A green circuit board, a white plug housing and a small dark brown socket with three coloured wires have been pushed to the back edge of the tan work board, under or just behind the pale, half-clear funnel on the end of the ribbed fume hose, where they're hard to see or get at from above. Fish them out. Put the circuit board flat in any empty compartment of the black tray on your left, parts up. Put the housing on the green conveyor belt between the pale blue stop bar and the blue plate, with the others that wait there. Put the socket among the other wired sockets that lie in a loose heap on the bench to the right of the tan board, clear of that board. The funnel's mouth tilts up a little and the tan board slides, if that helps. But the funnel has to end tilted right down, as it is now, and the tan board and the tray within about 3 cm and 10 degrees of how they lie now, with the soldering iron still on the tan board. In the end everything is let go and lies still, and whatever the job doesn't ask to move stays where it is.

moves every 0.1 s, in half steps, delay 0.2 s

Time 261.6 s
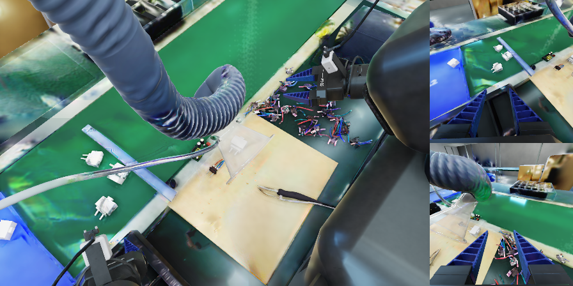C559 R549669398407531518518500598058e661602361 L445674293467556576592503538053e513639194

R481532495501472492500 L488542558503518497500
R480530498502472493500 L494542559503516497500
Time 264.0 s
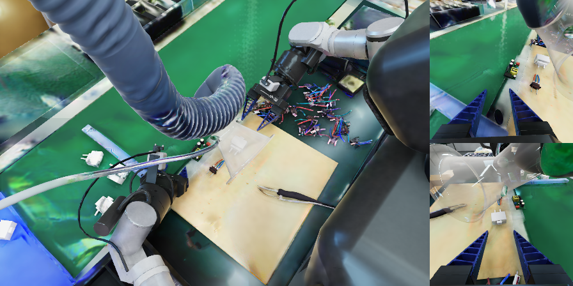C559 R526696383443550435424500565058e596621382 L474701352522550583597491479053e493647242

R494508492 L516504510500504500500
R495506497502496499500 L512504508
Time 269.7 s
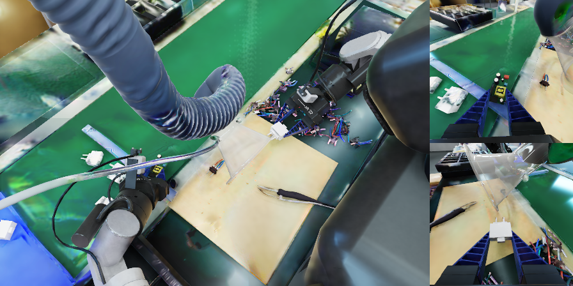C559 R550694375425550456449498586044e637604381 L458694344511550586599493491037e486641232

R521498427497516500490 L457486447500482503490e511498450
R508496424497514500490 L465484444497478503490
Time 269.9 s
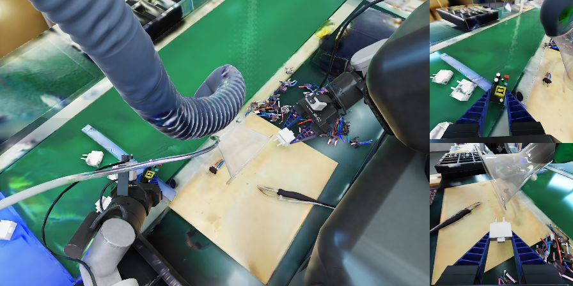C559 R554694367422550462455499589044e644601378 L452692338505550586600494498037e486640226

R489496426497512500490 L471478441495474504490
R476496429500512500490 L479474442495472504490
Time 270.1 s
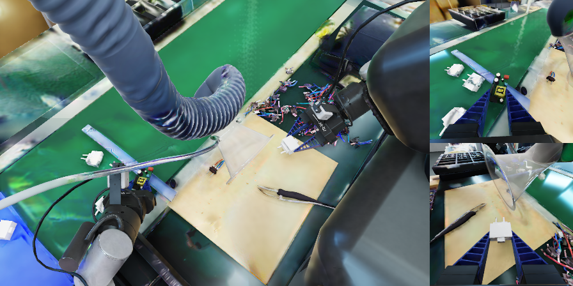C559 R555694362421550465459499591044e646600376 L449691334499551586600494505037e487639221

R462496433498510501490 L485474440495470504490
R458496436496508501490 L486474442494468505490
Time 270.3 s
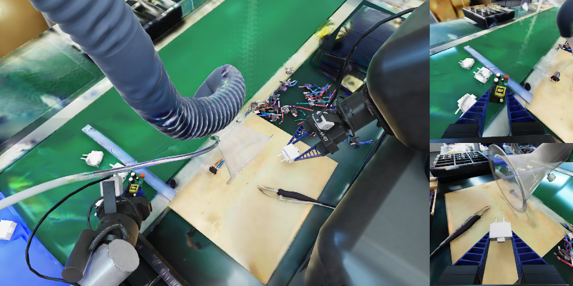C559 R551694354419551470464498593044e649603374 L445688326486553583598496519037e489637213

R455496441498508501490 L488474440494468505490
R455496438498508501490 L488472440495468504490
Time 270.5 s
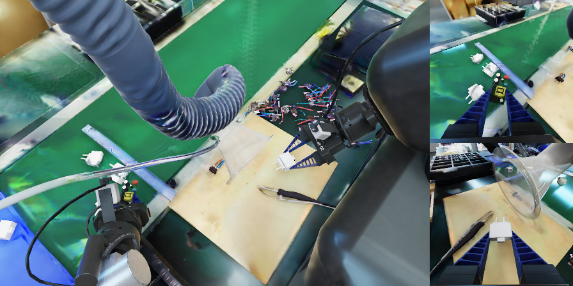C559 R548694349419551471466499594044e649606372 L444686321478555580596498528037e492637209

R454496440498508501490 L488474438494468502490
R454496440498508501490 L489474439494466502490
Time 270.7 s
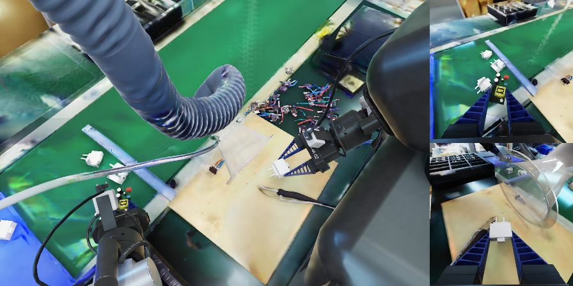C559 R542694342417550475470499595044e649612370 L442683313465557575591500542037e498639204

R455498438498508501490 L495478440494464502490e563534498
R457498440498508501490 L503482441493464501490
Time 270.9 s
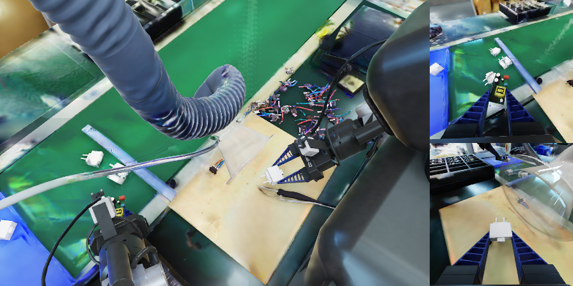C559 R539694338417550477472499596044e649617368 L441681308458558570586502551037e503641203

R454500442498508501490 L515488442493464498490
R450500445500508500490 L522490444492464496490
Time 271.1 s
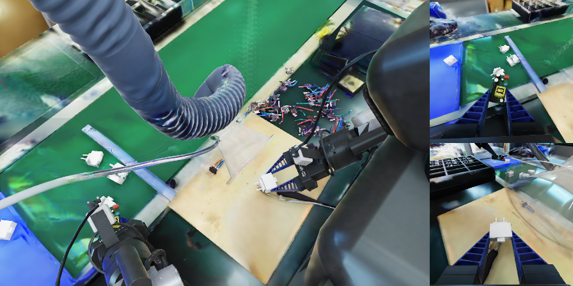C559 R533694331416550480476499597044e647625363 L441680299447560559576504564037e510645204

R445502452500508500490 L530498448491464495490
R441502455498508501490 L536500453492466493490
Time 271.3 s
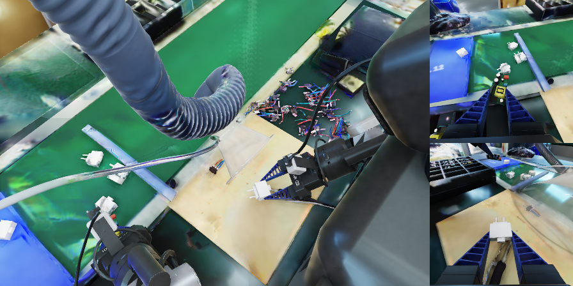C559 R528694326415550483480499598044e645632358 L443679293440563549567506574037e516648205

R439508462500508500490 L544508452494468492490
R438512465500508500490 L542510450492468493490
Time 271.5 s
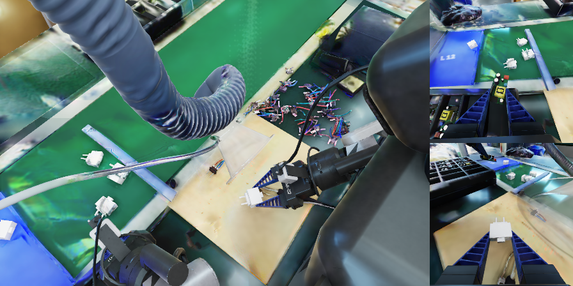C559 R523695323415550485482499598044e641637355 L446679289437565542559506580037e520650207

R437512466500508500490 L542524456495478494490
R438516468500508500490 L539534463497488497490
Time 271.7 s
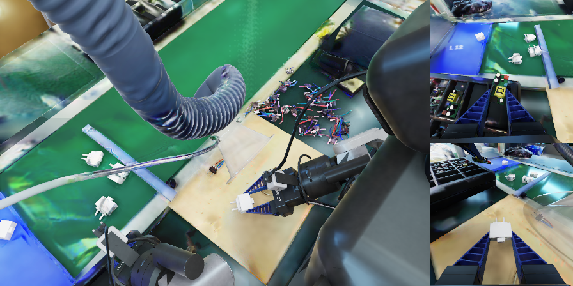C559 R515696319414550488486499599044e635645349 L450681282434568531548508587037e526652209

R439522475 L526540471
R441532481502504499490 L514538489
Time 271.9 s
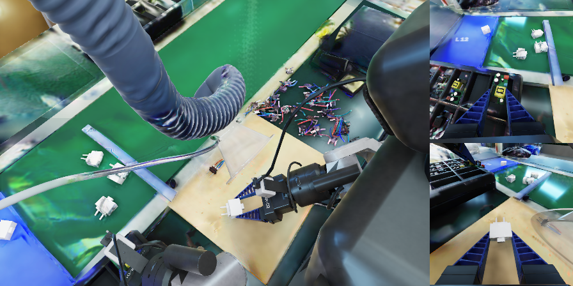C559 R510697317414550490488499599044e631649346 L453683279433569528545508589037e530652208

R458534490e462522469 L505522496500500500514
R478532492 L503510497500500500510
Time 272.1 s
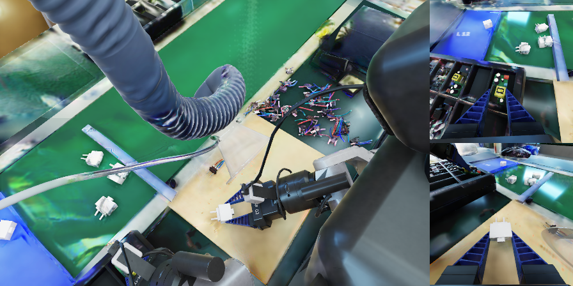C559 R503700315414550492490498599044e624653341 L454687278433569527545508589037e533651206

R493520501499500498514 L501502502502500499508
R499508498500500500513 Le493496495
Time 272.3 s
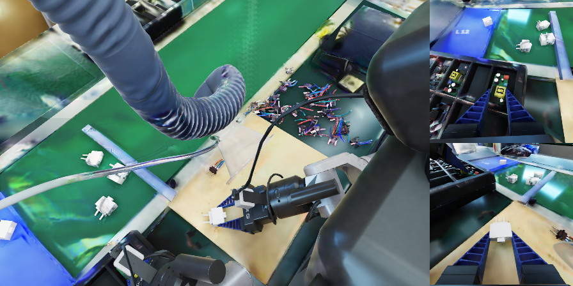C559 R501703314414551492490499600044e622654340 L455688278433569528545508589046e534651205

R497500500500500500512
hold
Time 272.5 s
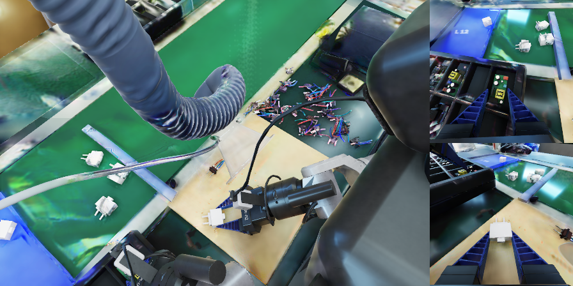C559 R501704314414550492490498600055e622654340 L455688277433569528545508589046e533651205

hold
hold
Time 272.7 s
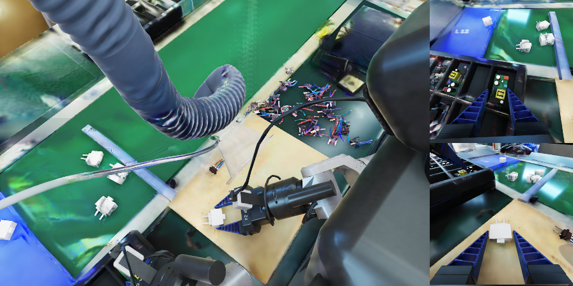C559 R501704314414551492490499600056e622654340 L455688278433569528545508589046e533651205

hold
R516488500 L502486499
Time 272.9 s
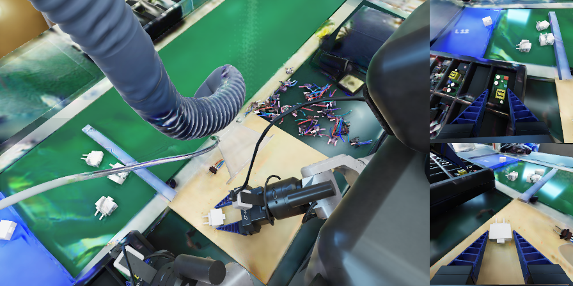C559 R501703314414551492490499600056e623654340 L455688278433569528545508589046e533651205

R532478502 L503474497
R544458503 L500448513
R545440502 L498432523
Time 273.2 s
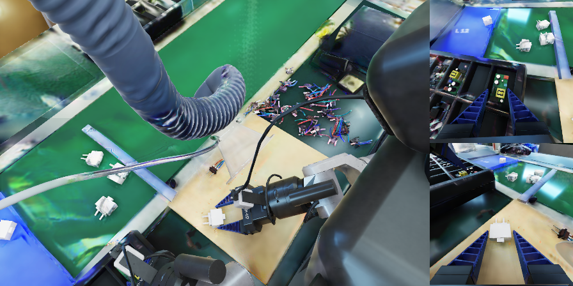C559 R505700315414551492490499600056e626652341 L456685277434570527545508589046e531651206

R527458499 L496450521
R509486498 L496482508
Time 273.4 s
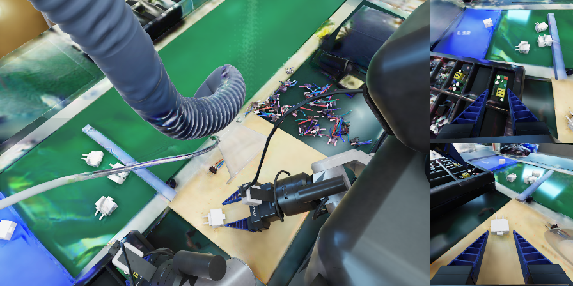C559 R508696315414551493491498600056e629651342 L455680279434570527545508589046e529652208

hold
hold
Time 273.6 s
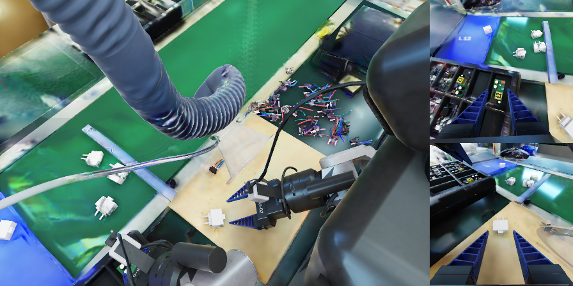C559 R509694315414550492490499600056e630650342 L455677280433569528545508589046e527653209

hold
R515500506500494500479 L515502519503516503489
R526498510500490500479 L530504540504532505489
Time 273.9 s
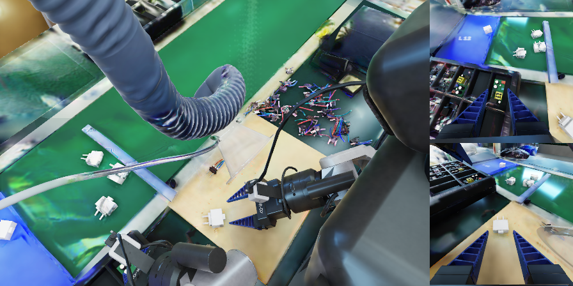C559 R509694315414551492490499600056e631650343 L455677280433569528545508589046e528652209

R528496516501488502488 L539506545503538503493
R527492514500488503500 L538504547505536503500
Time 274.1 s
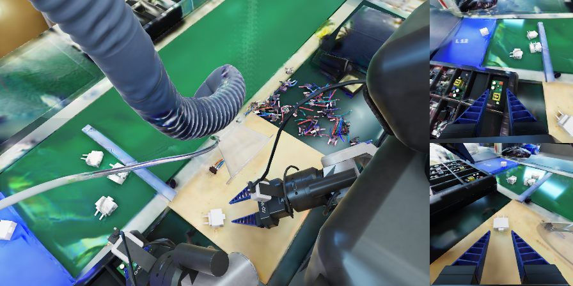C559 R513695316415551488486499599037e633647347 L459678286437567539557507582036e528650205

R528494516501488502500 L538506547505536503500
R527494514501488502500 L539510545504538505500
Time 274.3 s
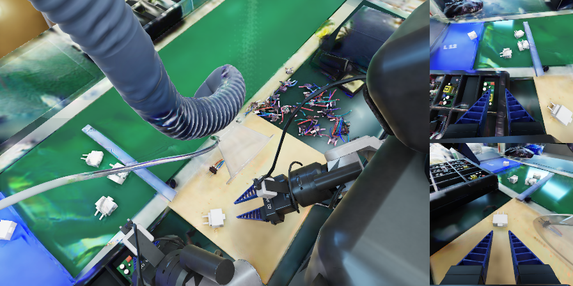C559 R516694317415551485483499598036e635644351 L461678290440565546565507576035e527649202

R528494513501488502500 L536512545504538505500
R528494513500486500500 L538516544505536503500
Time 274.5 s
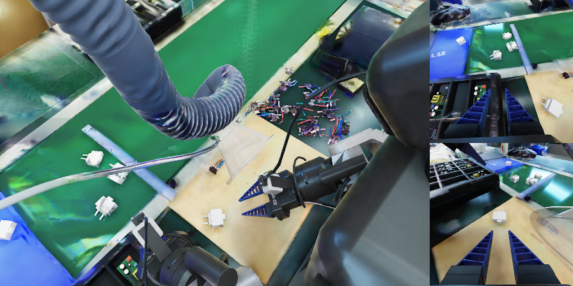C559 R519694319416550482479499598036e637641355 L465678295446563555575507566035e526646199

R528496513498484501500 L536516545505536503500
R525496516501482502500 L536520545504536502500
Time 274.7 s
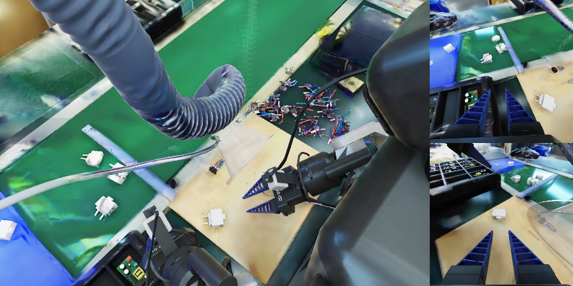C559 R522694320417551478474500597036e638636360 L469679300453561564583507555035e523644196

R529502517502482499500 L533520548507536502500
R528500516500482500500 L532522549507536502500
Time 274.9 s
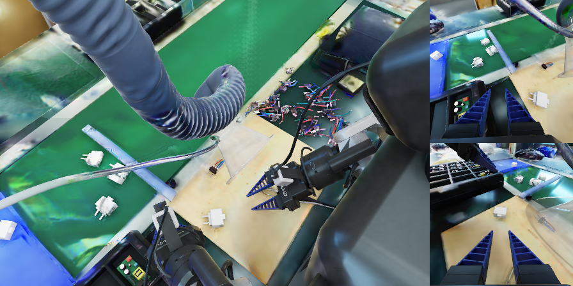C559 R525693322418550473468500595036e638631366 L473681305461560570590506544035e519641194

R527500517500482500500 L532526546507536502500
R524502517501482502500 L531526547508538504500
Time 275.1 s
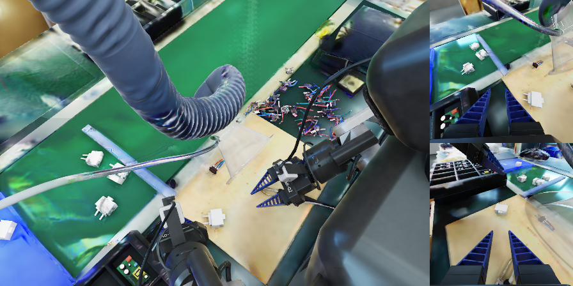C559 R528693324420550466461500592036e637624372 L477684311473557578596506528035e512639194

R522502518503480500500 L529530546507538502500
R524504517502480499500 L529530546505536503500
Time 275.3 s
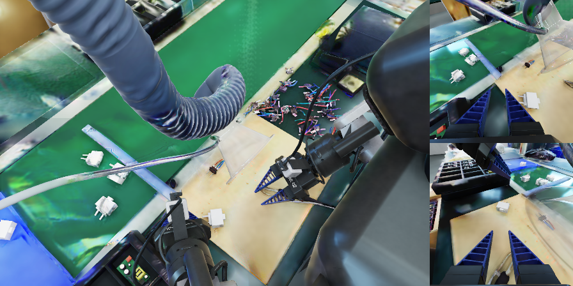C559 R530693325422549461455500589036e635619376 L481686316484554583599506515035e504636195

R519500518502480499500 L531528547507536505500e423478542
R521502516502482499500 L532528549507536502500
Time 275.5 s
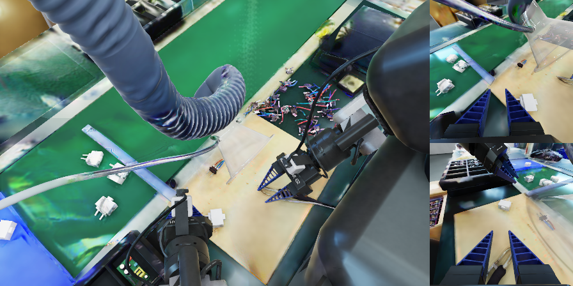C559 R532692326425550457450500586036e633615380 L483688320492552585600507505035e499634198

R519502518500482500500 L527530550507536502500
R521504516500482500500 L529530549506536501500
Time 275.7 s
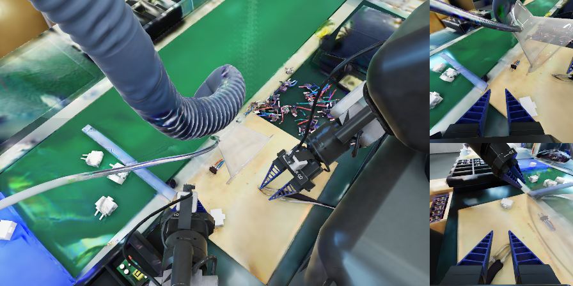C559 R534692328428550452444499583036e629610383 L487690325503549587599508492035e490631203

R511504514502488499500 L513522528501522502500
R510504510502490499500 L506520526501520504500
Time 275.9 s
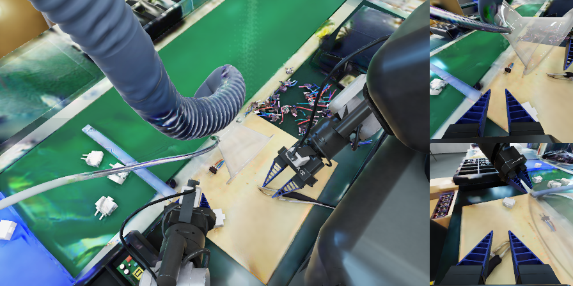C559 R536692329431549447439500579036e626606385 L491693331515546587598507480035e480626211

R512500508501488502500 L518522532504522499500
R513502513501488502500 L512520531504524502500
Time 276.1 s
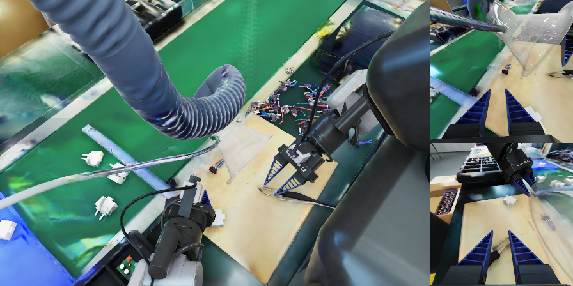C559 R537692330434550444435500576036e623603387 L492695334522545587596507472035e471618224

R508502509502494499500 L506516513501516504500
R506502508502494499500 L504512512500510503500
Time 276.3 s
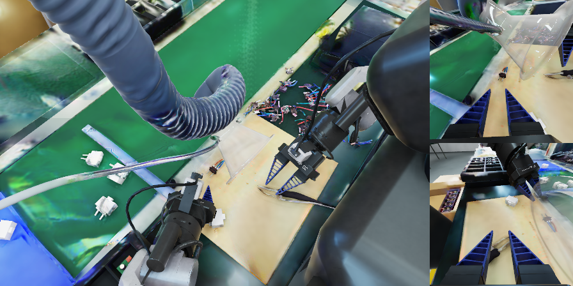C559 R538692331435549442433499574036e622602387 L494696337527544586594508466035e469616230

R507502505500494500500 L510512515500510500500
R507502505500494500500 L509508518503512500500
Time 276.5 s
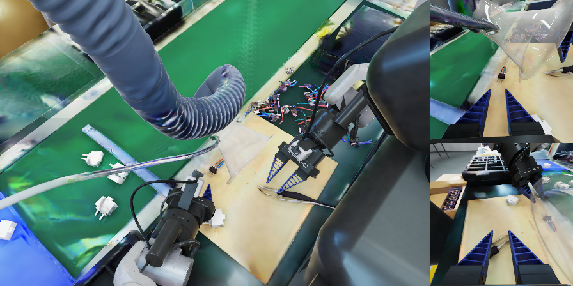C559 R539692331437550441432499573036e621601388 L494698338530544585593509463035e468614236

R505502503 L504508512503510500500
R504500505500496500500 L505508509500508500500
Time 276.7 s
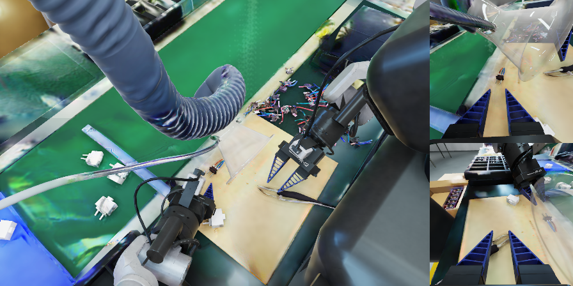C559 R540693332438550440430499572036e620601388 L495698340533543584591509459035e468614240

R504500502 L503506507
R504502502500496500500 L503504507501504502500e504510505
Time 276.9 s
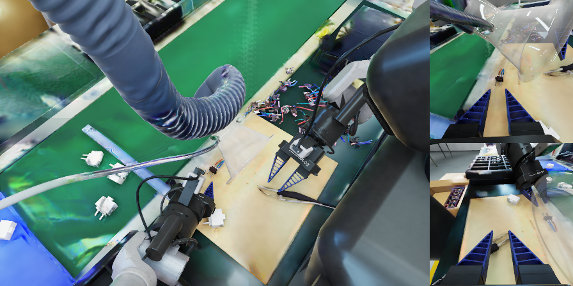C559 R540693332438550439429499571036e620600388 L496699341536543583590509457035e468614243

R504502502 L505506506503506500500e505514503
R503502503500496500500 L503506507502506499500
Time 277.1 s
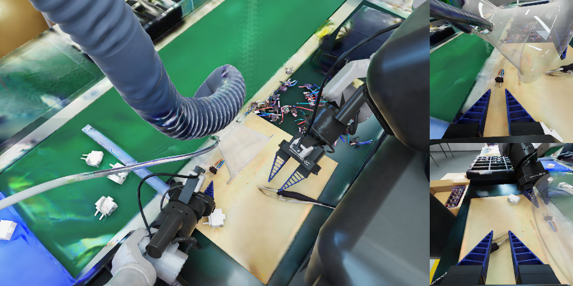C559 R540693332439550438429499570036e619600389 L496699342537542582589510455035e468615244

L502504506
Re509504498
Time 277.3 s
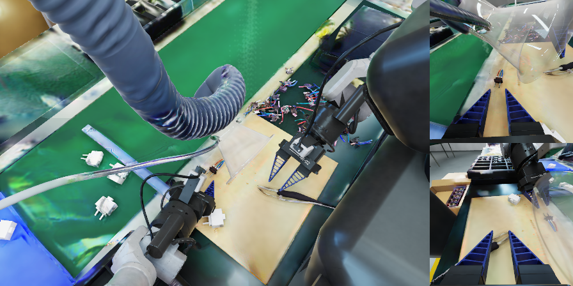C559 R540693333440550438428499569036e619600389 L496700343539542582588509453035e468615245

Re510504497
hold
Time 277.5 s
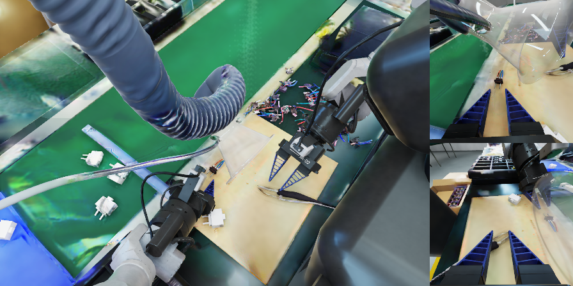C559 R541693332440550437427500569036e619600389 L497700343539542582588509453035e468615245

hold
hold
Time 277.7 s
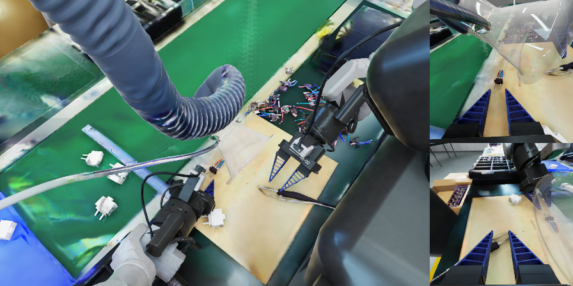C559 R540693332440549437428499569036e620600388 L497700343539542582588509453035e468615245

hold
hold
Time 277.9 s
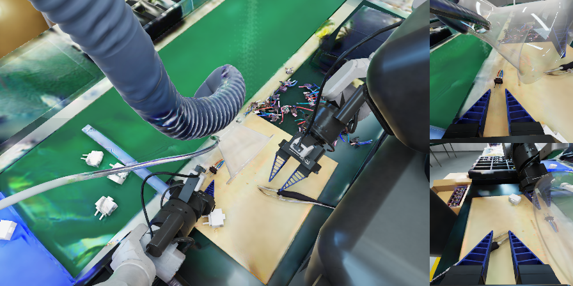C559 R541693332440550437427499569036e620600388 L497700343539542582588509453035e468615245

hold
hold
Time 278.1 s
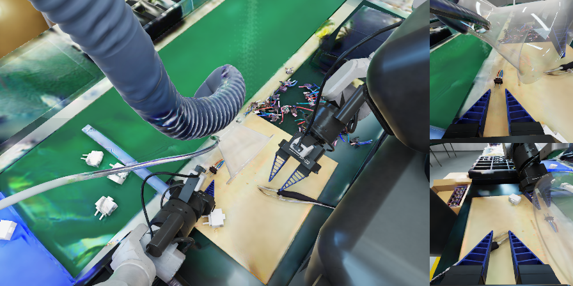C559 R540693333440550437427499569036e620600388 L497700343539542582588509453035e468615245

L512514524501500504500
L522526546503502507500
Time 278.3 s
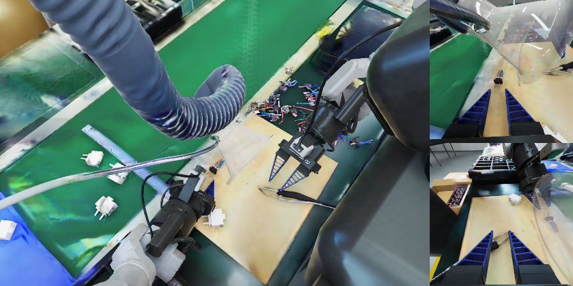C559 R540693333440550437427499569036e620600388 L497700343539542582588509453035e469616246

L521520542
L507514525
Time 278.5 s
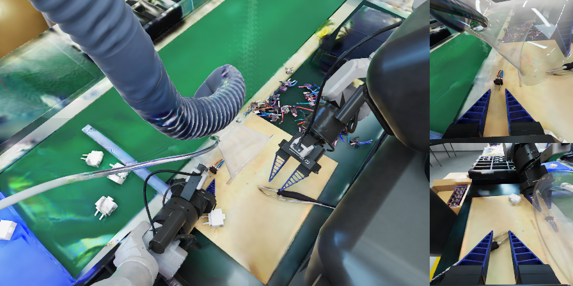C559 R540693333440550437427499569036e620600388 L500703349539542582587513452035e471619249

L505512519
L504506512500498500466e508516501
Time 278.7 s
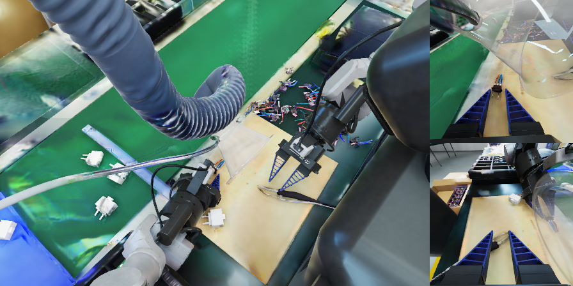C559 R541693333440550437427499569036e620600388 L501704351539542582587513452035e472621252

L498502504500498500466e504510492
L497500500500498500476
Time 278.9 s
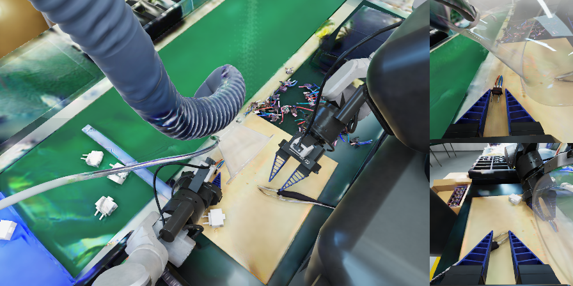C559 R541693333440550437427499569036e620600388 L501705352539542582587513452025e472622252

L497500500500500500476
L497500500500500500476
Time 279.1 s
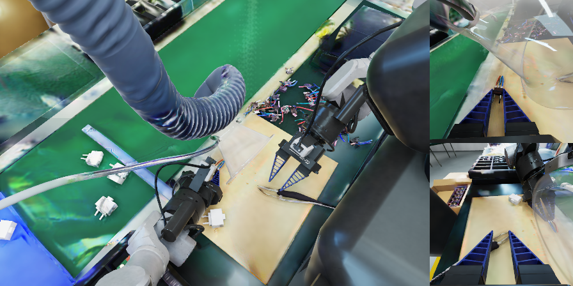C559 R541693333440550437427499569036e620600388 L501705352539542582587513452025e473622251

L495494491
L495486484
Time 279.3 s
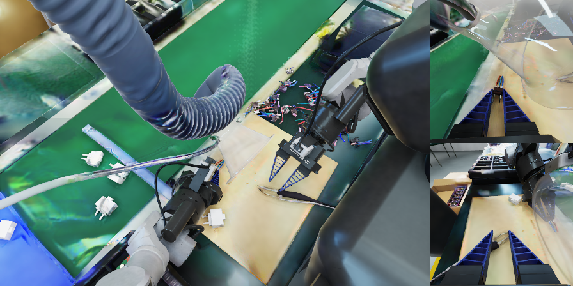C559 R541693333440550437427499569036e620600388 L501705351539542582587513452025e472622251

L491470473
L494456467
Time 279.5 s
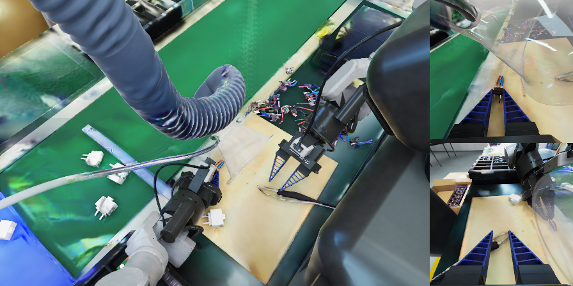C559 R541693333440550437427499569036e620600388 L500704350538542582587514452025e471621249

L496468480
L503486497
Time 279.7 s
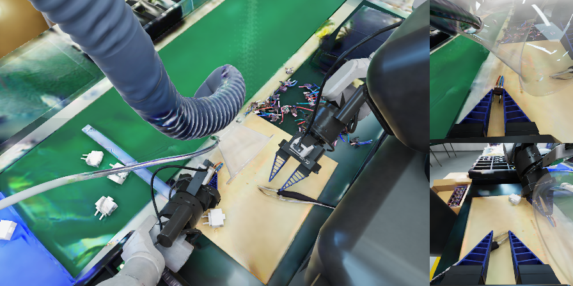C559 R541693333440550437427499569036e620600388 L499700346538543582587513453025e470618246

L501498502
L501498502
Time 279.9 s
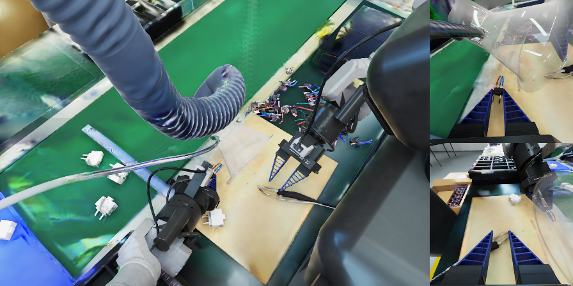C559 R541693333440550437427499569036e620600388 L499698346539542582587513452025e469617244

hold
hold
hold
